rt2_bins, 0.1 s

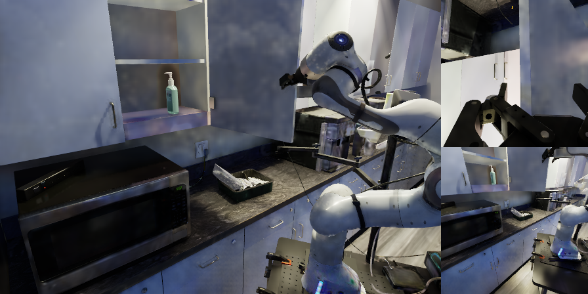R 183 -258 888, 40 -79 -46, 89 45 0, 87. Camera 111 872 999, 30 -90 -32, -95 -32 0

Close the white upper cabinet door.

0 135 124 122 128 128 130 1
